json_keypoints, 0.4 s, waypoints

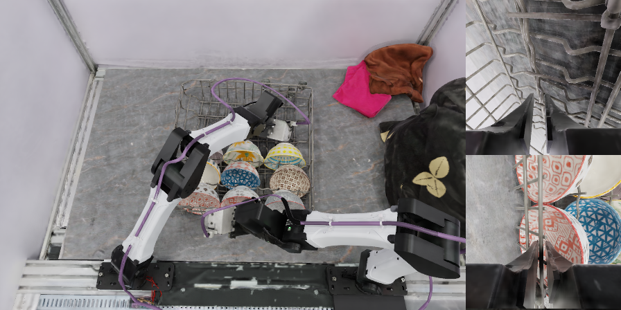R 166 36 90, 46 62 -64, 84 -7 54, 11. L 499 0 35, 58 -13 -80, -78 19 -60, 12. Camera -143 26 978, 48 2 -88, 2 -100 -2
{"right": {"points": [110.9, -38.1, 166.9, 153.2, 37.0, 82.0, 178.8, 35.0, 98.5]}, "left": {"points": [429.0, 15.6, 131.5, 486.2, 3.0, 25.5, 511.3, -3.2, 44.6]}}

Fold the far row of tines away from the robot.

{"right": {"points": [110.9, -38.2, 166.9, 157.6, 36.6, 84.9, 174.4, 35.3, 95.7]}, "left": {"points": [433.2, 18.7, 129.2, 493.6, 6.0, 25.8, 509.5, 2.3, 37.4]}}
